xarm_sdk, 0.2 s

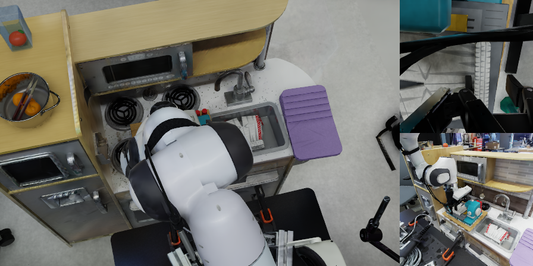R 519 113 91, -2 -1 -100, -99 -14 2, 43. Camera -21 131 1462, 41 -8 -91, -19 -98 0
arm.set_servo_cartesian([519.4, 113.1, 91.3, 179.0, -0.6, -82.1])
arm.set_gripper_position(428)

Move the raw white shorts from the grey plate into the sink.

arm.set_servo_cartesian([526.8, 117.7, 82.7, 179.9, -0.2, -81.7])
arm.set_gripper_position(21)
